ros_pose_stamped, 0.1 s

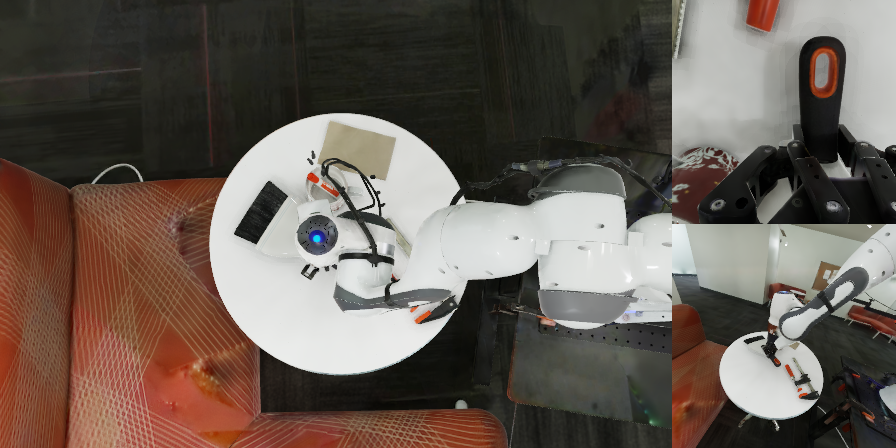R 635 31 41, -1 -2 -100, 42 91 -3, 35. Camera 578 179 1422, 3 -16 -99, -99 -15 -1
pose: {position: {x: 0.6350, y: 0.0314, z: 0.0411}, orientation: {x: -0.216, y: -0.976, z: 0.013, w: 0.003}}
gripper: {position: 0.0352}

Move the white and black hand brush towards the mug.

pose: {position: {x: 0.6390, y: 0.0349, z: 0.0321}, orientation: {x: -0.204, y: -0.979, z: 0.001, w: 0.000}}
gripper: {position: 0.0000}
